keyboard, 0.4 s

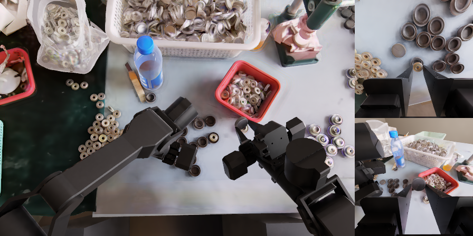R 155 578 145, -40 52 75, 88 0 47, 26. L -44 706 112, 0 100 0, 94 0 -35, 17. Camera 741, 0 96 28, 100 0 0

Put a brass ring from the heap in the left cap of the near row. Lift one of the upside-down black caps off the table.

R> x7 L> a1 f7 x6
